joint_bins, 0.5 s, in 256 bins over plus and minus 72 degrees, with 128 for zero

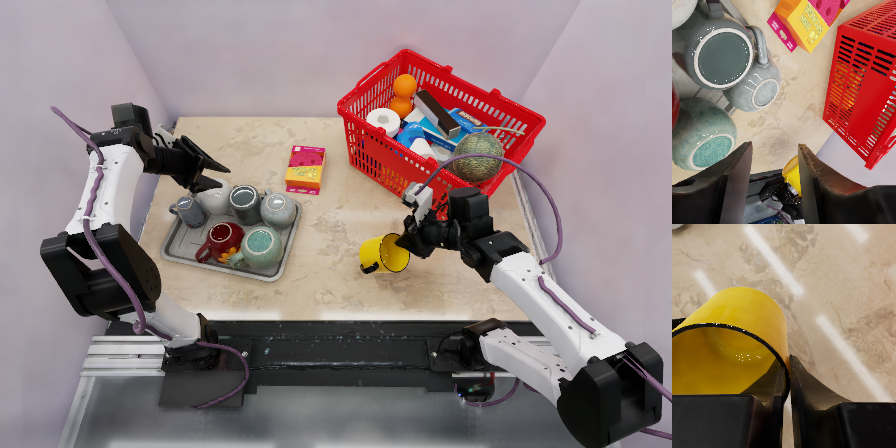R joints 18 58 38 -22 -32 -16, 235 -140 150, 42 69 -59, 79 -60 -14, 6. L joints 14 94 85 -55 34 -40, 369 282 217, 46 -46 -76, 54 -53 65, 36. Camera -108 11 855, 48 0 -88, 0 -100 0

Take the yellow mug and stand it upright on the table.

122 132 139 98 141 113 0 128 150 153 120 104 129 105
